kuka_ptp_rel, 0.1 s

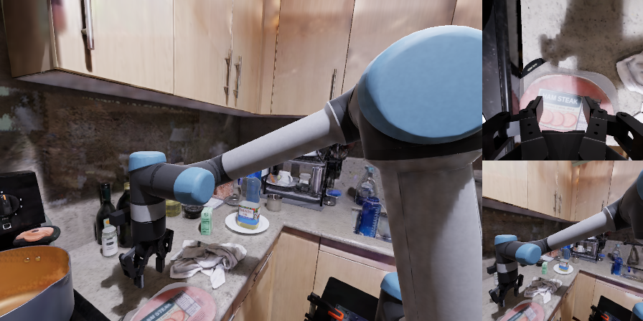R joints -167 -74 101 -117 -90 3, 523 260 114, 0 0 -100, 18 -98 0, 50. Camera 107 490 483, 57 -81 -16, -81 -58 6

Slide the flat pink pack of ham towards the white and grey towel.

PTP_REL {A1 0.10, A2 1.46, A3 0.14, A4 -1.56, A5 0.00, A6 -0.24}
